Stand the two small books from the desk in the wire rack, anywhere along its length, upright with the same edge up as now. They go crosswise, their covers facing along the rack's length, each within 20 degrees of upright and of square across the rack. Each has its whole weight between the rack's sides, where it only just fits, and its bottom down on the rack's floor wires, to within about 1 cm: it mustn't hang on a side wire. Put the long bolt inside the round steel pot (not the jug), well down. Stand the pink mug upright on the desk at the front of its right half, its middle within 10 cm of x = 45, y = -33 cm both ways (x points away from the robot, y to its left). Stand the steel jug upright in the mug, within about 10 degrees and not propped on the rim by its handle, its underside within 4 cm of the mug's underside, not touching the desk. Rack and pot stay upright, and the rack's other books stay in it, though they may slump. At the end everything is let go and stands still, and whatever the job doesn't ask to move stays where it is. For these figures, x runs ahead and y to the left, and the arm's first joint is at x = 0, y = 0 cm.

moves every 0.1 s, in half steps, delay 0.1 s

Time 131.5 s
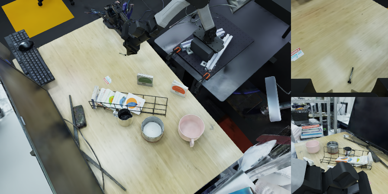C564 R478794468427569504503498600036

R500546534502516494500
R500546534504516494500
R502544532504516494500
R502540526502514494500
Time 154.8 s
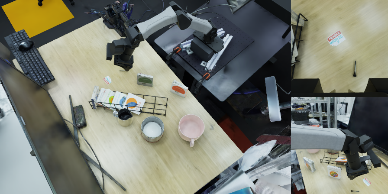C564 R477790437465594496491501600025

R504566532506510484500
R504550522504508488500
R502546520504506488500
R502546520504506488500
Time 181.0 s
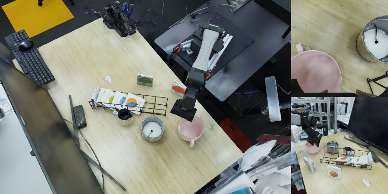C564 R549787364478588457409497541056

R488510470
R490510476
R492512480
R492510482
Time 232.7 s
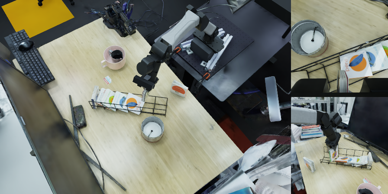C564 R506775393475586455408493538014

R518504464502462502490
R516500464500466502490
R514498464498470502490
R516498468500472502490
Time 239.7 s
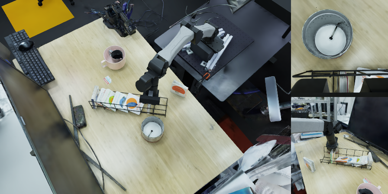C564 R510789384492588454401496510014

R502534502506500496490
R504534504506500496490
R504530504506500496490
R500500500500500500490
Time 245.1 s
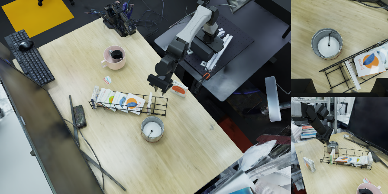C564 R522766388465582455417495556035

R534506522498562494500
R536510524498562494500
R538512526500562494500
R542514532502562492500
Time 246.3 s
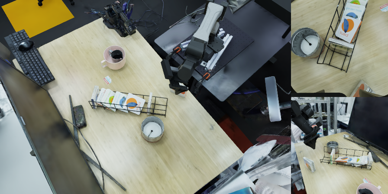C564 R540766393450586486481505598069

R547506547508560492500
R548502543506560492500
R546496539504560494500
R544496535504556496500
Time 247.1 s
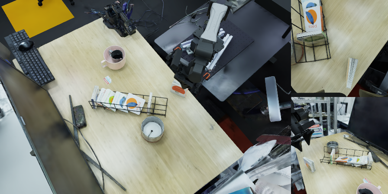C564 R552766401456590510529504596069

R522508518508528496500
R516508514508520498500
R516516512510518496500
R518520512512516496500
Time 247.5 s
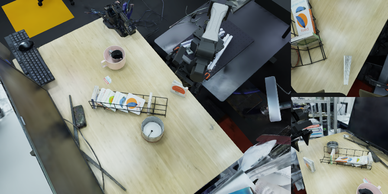C564 R554765402458590515541504591069

R520524512512516494500
R518526508512512494500
R512526506512508494500
R510526504512504494500
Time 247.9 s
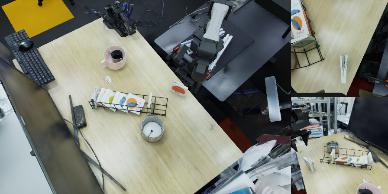C564 R555765404460590518547504588069

R510526502510502494500
R510528502510502494500
R510528502512502494500
R508526502510500496500
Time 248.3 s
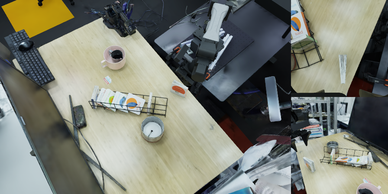C564 R555766404460590520548502588069

R508516500506500496500
R504504500
hold
hold
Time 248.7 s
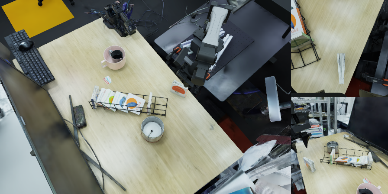C564 R556768404462590522548499588069

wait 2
R486506506494500502500
R472516514490500504500
R464542522492498504500
R454552519490498506500
R454540505486496508500
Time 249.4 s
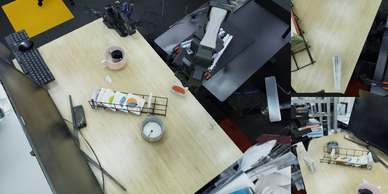C564 R554775407463590525549496587069

R460540496486494508500
R466536492488494508500
R470536494490494506500
R474530498494494506500
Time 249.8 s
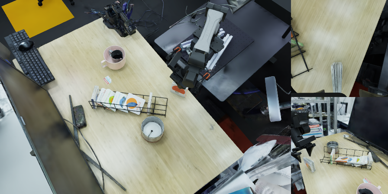C564 R550783409463590524550497587069

R478532502496494504500
R482532502498496504500
R484532506
R484532506
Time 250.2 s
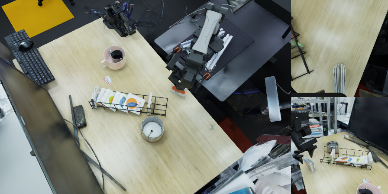C564 R549787409462590522549499587069

R486534508
R486536510504496500500
R488536512504496500500
R488536512504496500500
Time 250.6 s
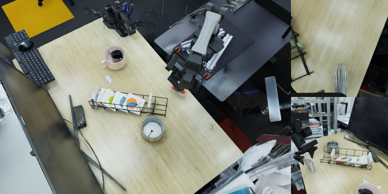C564 R548789409462590521549500587069

R490528512504496500500
R490524510
R492520510
R492518510
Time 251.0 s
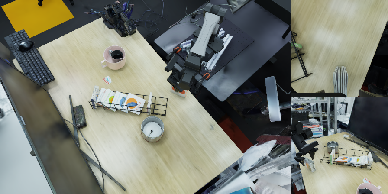C564 R548791409462590522549500587069

R492518510
R494518510
R494516510
R496510506
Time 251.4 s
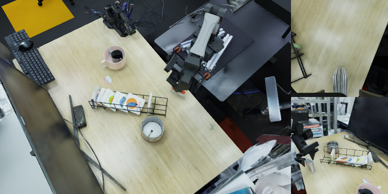C564 R547792410463590522549499587069

R496504502
hold
hold
hold
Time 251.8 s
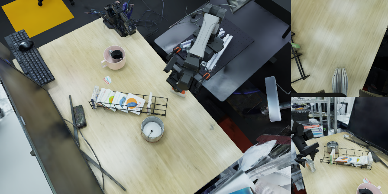C564 R547793410462590522548499588069

hold
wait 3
R500498502502500502460
R500498502500500500460
R500498502500500500460
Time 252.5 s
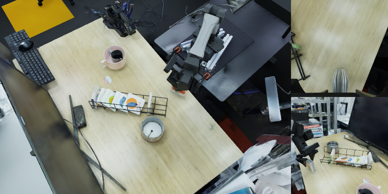C564 R547793410462590522548499588044

R502498500500500500467
R502498500500500500489
R502498500500500500490
R502498500500500500490
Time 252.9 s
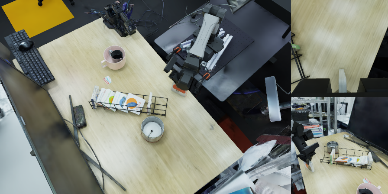C564 R547793410462590522548499588010

R502498500500500500490
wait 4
R496460492492494506490
R492424486482486510490
R492414486484470512490
R492410486484458512490
R492426484490448512490
R492446488496444510490
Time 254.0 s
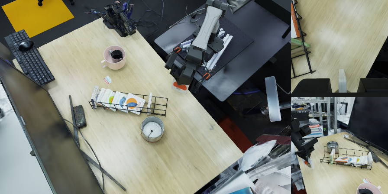C564 R547784410457589513536503593010

R494456490500440508490
R494454488498440508490
R494448484496438508490
R494446478494438508490
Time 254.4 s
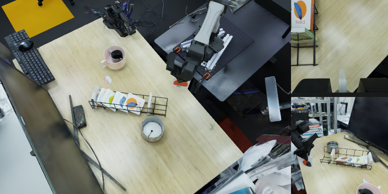C564 R547781411453588505510499599010

R494448474492438506490
R494452474494438504490
R490454472494436504490
R486454468492436504490
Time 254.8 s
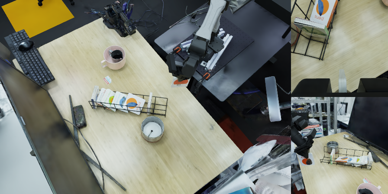C564 R547777410452588495482496598010

R478454458490436504490
R473452448490436506490
R463464432490436504490
R453478417492434502490
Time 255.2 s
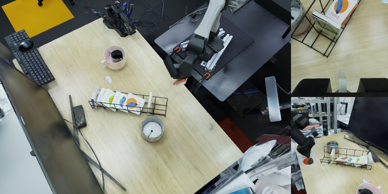C564 R544775409456589484453493588010

R445488407492434502490
R447496413494434500490
R453490421492434502490
R455482421488434502490
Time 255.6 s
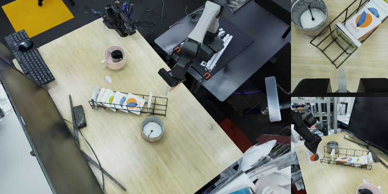C564 R538776400463589475433493574010

R457480423488434504490
R459484426488434504490
R465490434490434502490
R471494442492438502490
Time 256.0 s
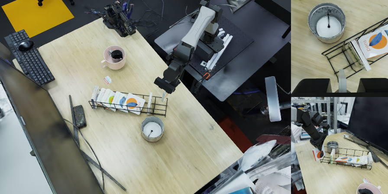C564 R531776393470588464415493552010

R479494454494450500490
R486494464496456500490
R490494470496462498490
R492494472496466498490
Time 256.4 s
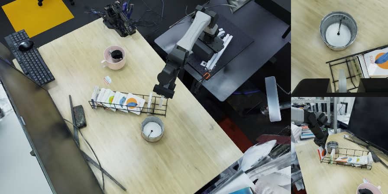C564 R527777387479588457405492531010

R490494474496468498490
R492494478496474498490
R492494478496474498490
R492494478496474498490
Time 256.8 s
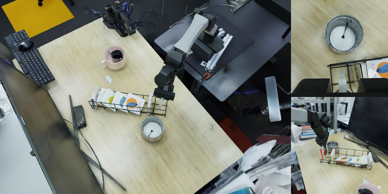C564 R525777385483588456402491520010

R494494480494478498490
R496494484494484496490
R500494488494490496490
R500492488494492496490
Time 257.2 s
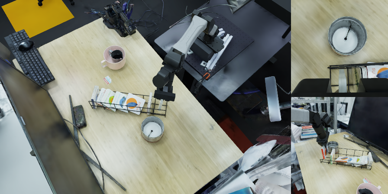C564 R524778384486588455401492513010

R498492488494494498490
R498492488494494498490
R498492488496496498490
R498494492
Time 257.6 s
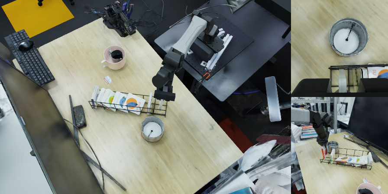C564 R524777383488588453401492511010

R500498496
hold
hold
hold
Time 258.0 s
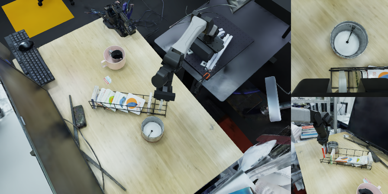C564 R524777382489587452401493511010

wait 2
R500508502
R500514502502500498490
R500514502
R500520502
R502522502504500498490
R502518502
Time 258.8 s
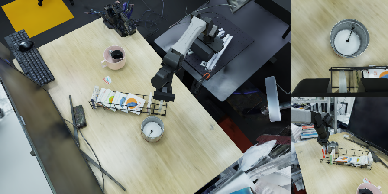C564 R524778383490588453401494511010

R502522502
R502524502504500498490
R502522502
R502526502
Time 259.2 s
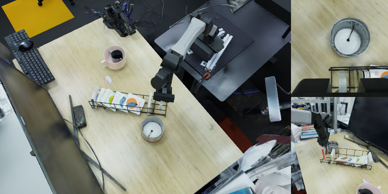C564 R524780383490588454401495510010

R502526504504500498490
R502522502
R502524502504500498490
R502530504504500496490
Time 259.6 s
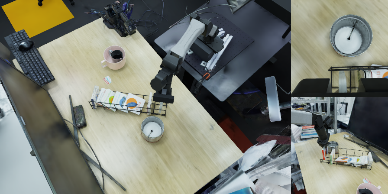C564 R524781383491589455401495510010

R502526504
R502518502
R502512502
R502510502
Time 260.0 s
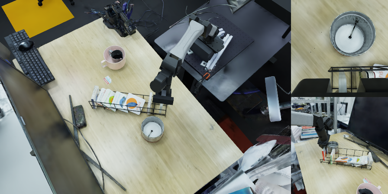C564 R524784383492590456401496510010

R502510502
R502510502
R502510502
R500510502
R500508502
R500504502
hold
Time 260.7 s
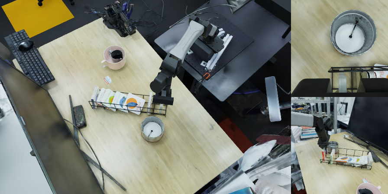C564 R525785383492590456401497510010

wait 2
R496504498
R494508494
R492510490498500502490
R490512488
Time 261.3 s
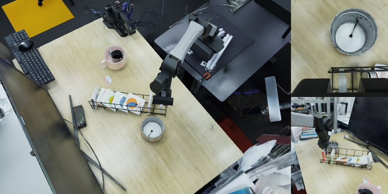C564 R525787383493590457401497510010

R488508484496500506490
R486504482494500506490
R488506486496500506490
R492510490
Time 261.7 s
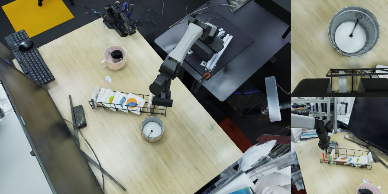C564 R524788382493590457401497510010

R494512492500500502490
R494516494
R494516494500500502490
R494510494500500502490
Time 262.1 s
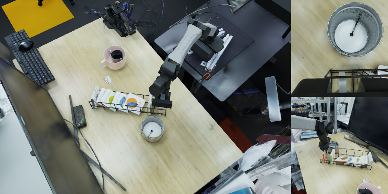C564 R524791383494590458401498510010

R494510494
R496512494500500502490
R496514496502500500490
R496518496
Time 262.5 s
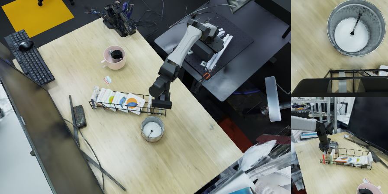C564 R524792383494591458401498510010

R496524498
R500500500
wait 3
R500500500500500500525
R500500500500500500525
R500502500500500500523
hold
hold
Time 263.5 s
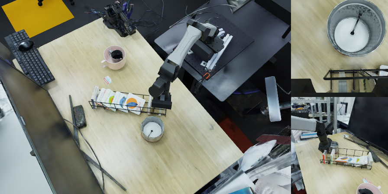C564 R524793383494591458401498510036

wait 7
R496456496492500506500
R494414490484500512500
R494376492478500516500
R494338492472500522500
R494352490474500520500
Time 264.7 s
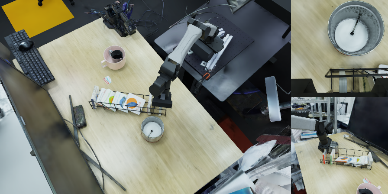C564 R524789383493590457401497510035

R504362506476500518500
R516382522482500514500
R528416540490500508500
R528430542492500506500
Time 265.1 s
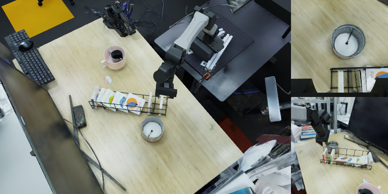C564 R525772384487585449401491511035

R526444538494500506500
R520452530494500504500
R514456522492500506500
R512460518494500506500
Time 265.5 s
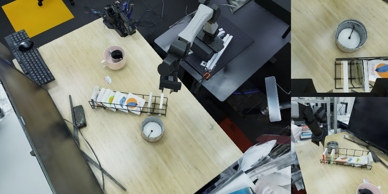C564 R530769390488585449401492511035

R510462518494500506500
R508460514494500506500
R508462516494500504500
R508462516494500504500
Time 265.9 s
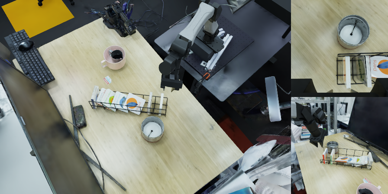C564 R531769393488586451401493511035

R510464516494500504500
R508464512494500504500
R504462508492500506500
R502460504492500506500
